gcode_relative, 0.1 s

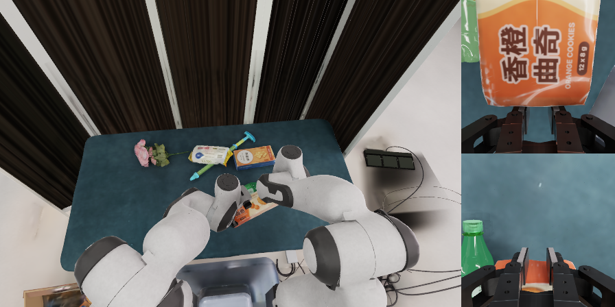R 415 -210 132, 0 -1 -100, -89 -46 0, 20. L 304 12 130, -1 1 -100, -89 -46 0, 20. Camera -83 17 1212, 55 -2 -83, -3 -100 1

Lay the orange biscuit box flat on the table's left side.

T1 G91 G1 X-3.5 Y22.3 Z-0.9 A0.1 B-0.1 C-0.9 S19.9
T2 G91 G1 X-0.2 Y24.0 Z-1.3 A0.1 B0.0 C-0.8 S20.4
